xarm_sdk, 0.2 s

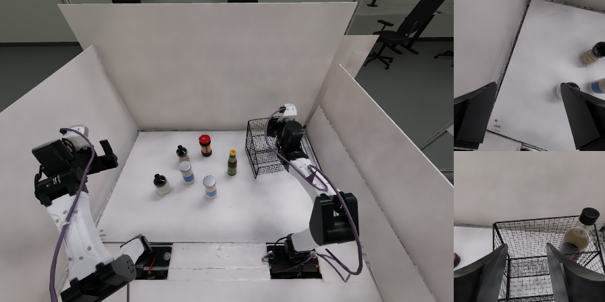R 482 -251 308, 100 9 -4, 9 -100 0, 55. L 258 426 338, 86 24 -46, 27 -96 0, 92. Camera -126 -36 850, 63 0 -77, -1 -100 -1
right.set_servo_cartesian([482.3, -251.3, 308.1, 179.6, -88.0, 5.5])
right.set_gripper_position(512)
left.set_servo_cartesian([258.3, 426.4, 338.1, -179.5, -62.7, 15.2])
left.set_gripper_position(850)

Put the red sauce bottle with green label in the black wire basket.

right.set_servo_cartesian([444.0, -191.8, 286.0, 179.5, -82.5, 6.2])
right.set_gripper_position(575)
left.set_servo_cartesian([258.4, 426.1, 338.0, -179.5, -62.7, 15.1])
